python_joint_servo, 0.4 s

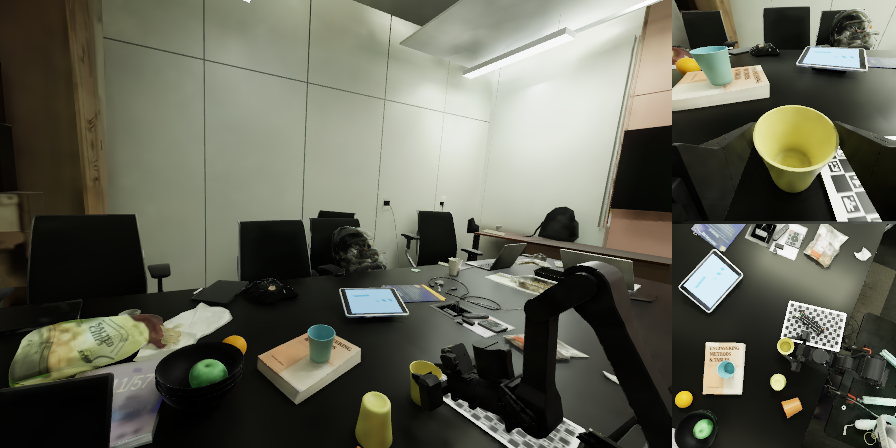R joints 5 120 25 77 0 0, 418 36 80, 95 8 -30, 9 -100 1, 73. Camera -30 534 518, 89 -44 -13, -44 -90 6
arm.servo_j([0.086, 2.088, 0.433, 1.352, 0.002, -0.005])
arm.gripper.move(0.073)

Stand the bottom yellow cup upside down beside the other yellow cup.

arm.servo_j([0.087, 1.962, 0.461, 1.126, 0.003, -0.005])
arm.gripper.move(0.054)
